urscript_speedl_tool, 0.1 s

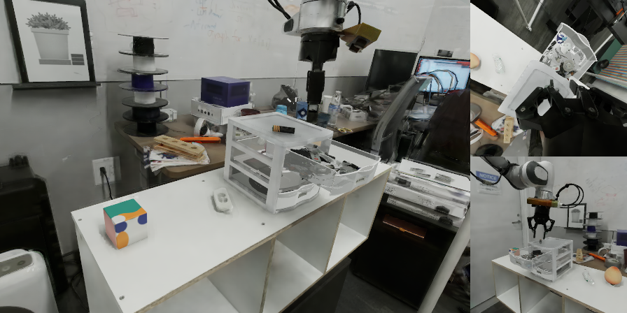R 180 147 585, 6 99 -16, -26 -14 -96, 46. Camera 365, 3 40 92, 100 -9 0

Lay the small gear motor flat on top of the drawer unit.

speedl(in_tool([0.168, 0.026, 0.063, 0.32, -0.02, 0.48]), a=5)
rq_move(119)
